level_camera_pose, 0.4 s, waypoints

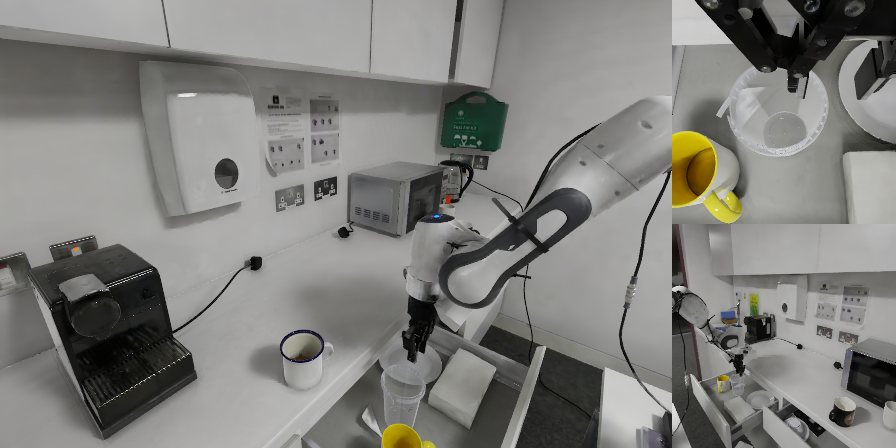R 194 557 596, -4 100 -4, 65 6 76, 43. Camera 547, 0 35 94, 100 0 0
R548639399496600496565506576043

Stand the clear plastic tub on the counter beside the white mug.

R548656400496600496565505576043
